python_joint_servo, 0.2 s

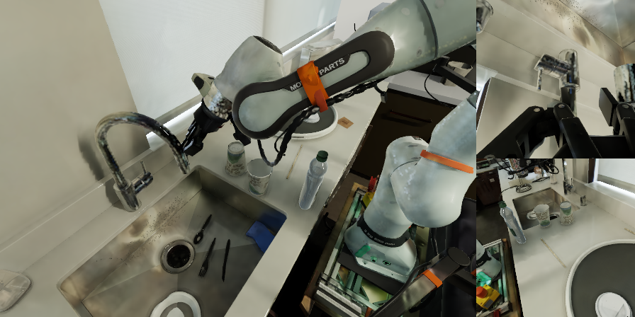R joints 20 -14 6 -139 23 162 -32, 535 258 411, 49 37 -79, -61 80 0, 36. Camera 138 558 824, 42 -59 -68, -81 -58 0
arm.servo_j([0.344, -0.246, 0.108, -2.430, 0.409, 2.822, -0.556])
arm.gripper.move(0.036)

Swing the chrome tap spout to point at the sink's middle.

arm.servo_j([0.224, -0.262, 0.313, -2.432, 0.191, 2.838, -0.162])
